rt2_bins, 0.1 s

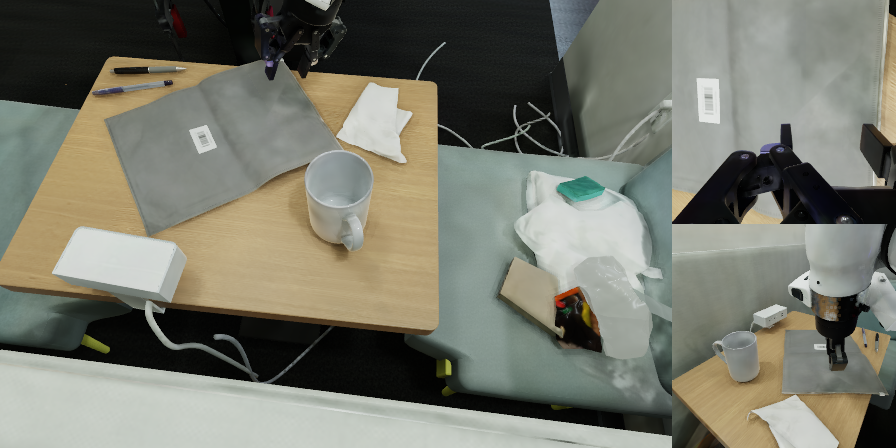R 415 166 94, 2 -37 -93, -44 83 -34, 54. Camera 929 244 552, -46 0 -89, 0 100 0

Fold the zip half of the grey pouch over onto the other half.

0 111 132 124 108 134 118 97
